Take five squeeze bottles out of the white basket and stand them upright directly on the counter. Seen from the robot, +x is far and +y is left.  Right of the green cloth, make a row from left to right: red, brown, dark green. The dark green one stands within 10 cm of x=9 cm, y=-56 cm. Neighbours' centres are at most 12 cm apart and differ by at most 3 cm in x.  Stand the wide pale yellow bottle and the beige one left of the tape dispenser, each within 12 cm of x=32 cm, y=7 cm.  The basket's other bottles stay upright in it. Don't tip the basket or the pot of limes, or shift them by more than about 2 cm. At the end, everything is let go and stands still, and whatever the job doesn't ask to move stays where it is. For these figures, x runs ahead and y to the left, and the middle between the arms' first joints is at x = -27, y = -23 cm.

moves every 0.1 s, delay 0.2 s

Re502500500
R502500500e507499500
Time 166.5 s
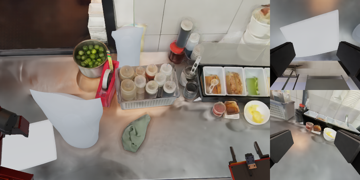C566 R601765311495534594596475514078e608736177 L385765324499600503600501502078e384744278

R505501499500498500500e514498500
R507501499500496500500e521496500
R509501499499496500500e528494501
R511500500499496499500e535492503
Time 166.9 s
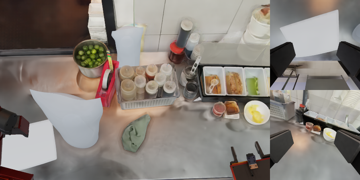C566 R603765311493534594595475516078e613735177 L385765324499600503600501502078e384744278

R512499500499494499500e540489504
R513499500498493499500e544485506
R515498501497493500500e547481509
R515496502497493499500e549477512
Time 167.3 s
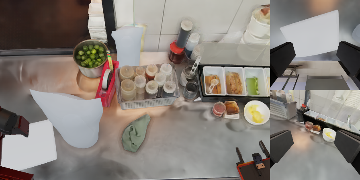C566 R608765312486536592594476524078e628730180 L385765324499600503600501502078e384744278

R515494504497492499500e550472516
R514494505495491499500e551468520
R514492506494491499500e549463524
R511490507494491499500e546458528
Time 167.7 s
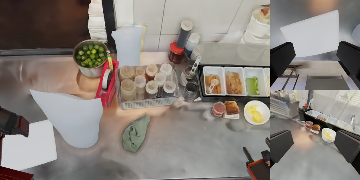C566 R614763313476541588591478535078e648719187 L385765324499600503600501502078e384744278

R511489508493491498500e542455532
R509488510492491497500e538451536
R506487511491492497500e533448540
R502486511490492497500e526447542
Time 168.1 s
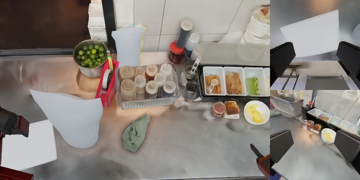C566 R618758317465550580586482548078e665701200 L385765324499600503600501502078e384744278

R498486511490493497500e519447544
R496486511490494497500e512449544
R493487510489494496500e505451545
R491489510489495495500e500454545
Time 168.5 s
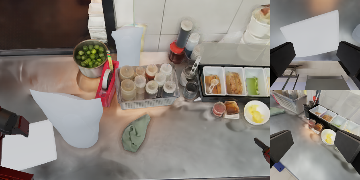C566 R618752322460562568581488558078e673679218 L385765324499600503600501502078e384744278

R489491509489495495500e494459543
R488492508490496495500e488461540
R487492509491497494500e482459539
R489486512494497493500e479458536
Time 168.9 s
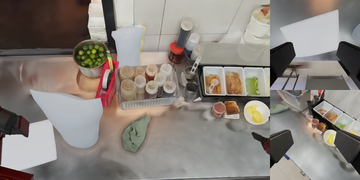C566 R613748324460574554577495564078e672661236 L385765324499600503600501502078e384744278

R486492507493498494500e480467532
R487495504494499494500e480473528
R488496504495498495500e481477524
R489497503495499496500e483482520
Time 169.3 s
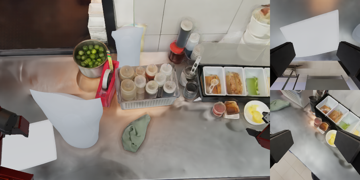C566 R608744328466582546575494566078e664647249 L385765324499600503600501502078e384744278

R491498502496500497500e486486516
R493499501498499497500e489490511
R496499501e493494506
Re497498502
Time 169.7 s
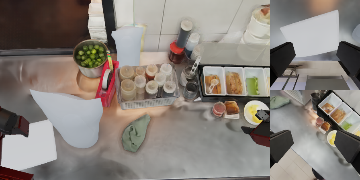C566 R604743328470586541574494567078e658641256 L385765324499600503600501502078e384744278

hold
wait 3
R501500505500500499500e497499505
R503498520500501496500e489494517
R499495539500500493500e477490534
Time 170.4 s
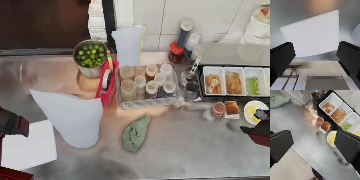C566 R603743329471586541574493567078e654639260 L385765324499600503600501502078e384744278

R486492556502499493500e465491548
R466492566503498494500e455496557
R441494568502496497500e447504562
R415497562501495502500e441513562
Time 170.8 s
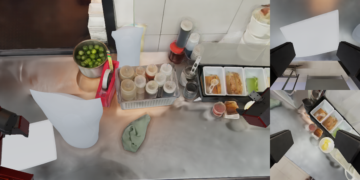C566 R597739352479587544573485566078e641638275 L385765324499600503600501502078e384744278

R396502549500495507500e440522556
R389505534499495510500e443527547
R397505519497495511500e449528536
R417505507496497510500e461524524
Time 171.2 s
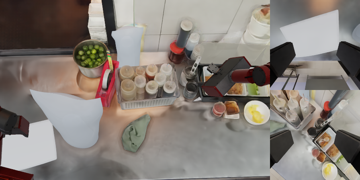C566 R557738373469585543570491570078e619643296 L385765324499600503600501502078e384744278

R449504501498498506500e476515513
R480502499e491506505
R496500499
hold
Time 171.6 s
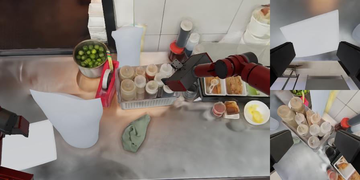C566 R534739374459583539568500573078e607650304 L385765324499600503600501502078e384744278

hold
hold
R501506499499501500487
R501512499499501500487
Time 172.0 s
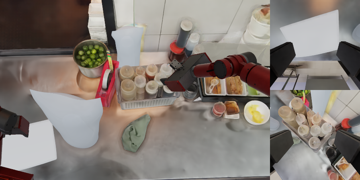C566 R534739374459583539568500573078e606651304 L385765324499600503600501502078e384744278

R501514498500500500495
R502514497
R502515498
R501515499500501500500
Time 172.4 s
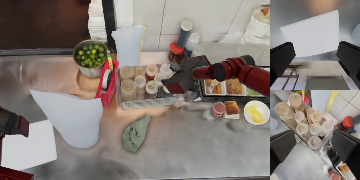C566 R534744374459583539569500572067e606653305 L385765324499600503600501502078e384744278

R501515499
R501514499
R500514499
R500515499
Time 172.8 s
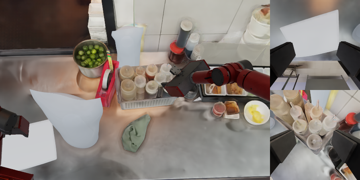C566 R535750373460583539570500572067e606656306 L385765324499600503600501502078e384744278

R500515499
R500515499
R500515500
R500515500
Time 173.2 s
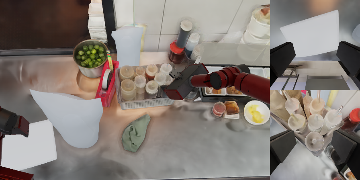C566 R535756373460583539570500572067e606660308 L385765324499600503600501502078e384744278

R500513499
R500511499
R500510500
R500510500
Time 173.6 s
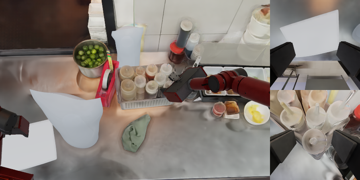C566 R535761373460583539570500572067e606663309 L385765324499600503600501502078e384744278

R500509499
R500509499
R500505500500500500460
R500502500500500500460
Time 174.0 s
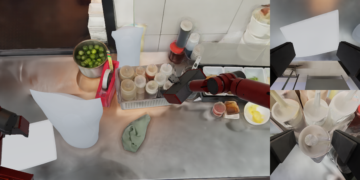C566 R535765373460583539570500572059e606666310 L385765324499600503600501502078e384744278

R500500500500500500460
R500500500500500500460
R500500500500500500460
R500500500500500500460
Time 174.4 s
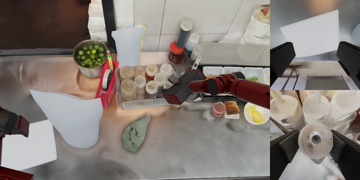C566 R535765373460583539570500572048e606666310 L385765324499600503600501502078e384744278

R500494500
R500488500
R500486501
R500486501
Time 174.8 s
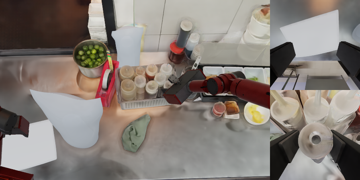C566 R535763373460583539570500572048e606665309 L385765324499600503600501502078e384744278

R500485500
R500485500
R501485501
R501486501
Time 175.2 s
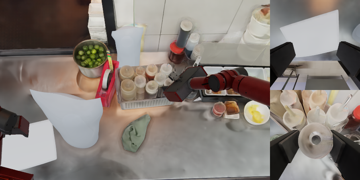C566 R535756373460583539570500572048e606660308 L385765324499600503600501502078e384744278

R500485501
R500485500
R500485500
R500485501
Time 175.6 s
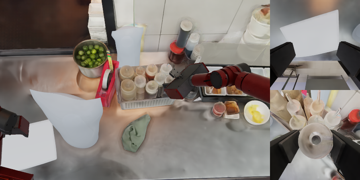C566 R535751373460583539570500572048e606657307 L385765324499600503600501502078e384744278

R500485501
R500486501
R500486501
R500485500
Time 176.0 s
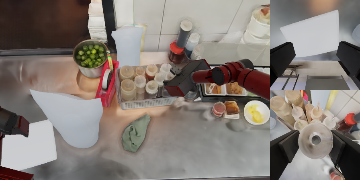C566 R535745373460583539570500572048e607653305 L385765324499600503600501502078e384744278

R500485500
R500485501
R501485501
R501485501
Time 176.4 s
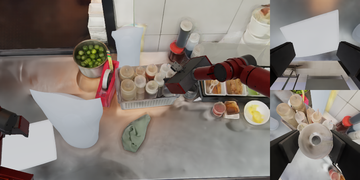C566 R535739373460583539570500572048e607650303 L385765324499600503600501502078e384744278

R500485501
R500485501
R500486501
R500486500
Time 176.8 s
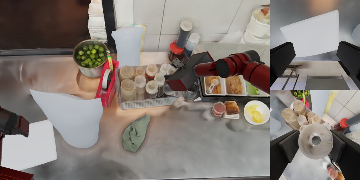C566 R535734373460583539570500572048e607647302 L385765324499600503600501502078e384744278

R500492500
R500497501
hold
hold
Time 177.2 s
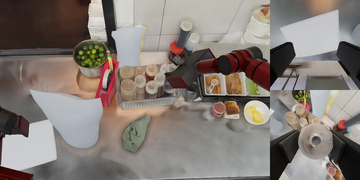C566 R535730373460583539570500572048e607645300 L385765324499600503600501502078e384744278

hold
R502500497e501498498
R506501488500502498490e503491493
R512503476500504497490e506483487
R516503467501505498490e509477481
R520503460500506499490e511474477
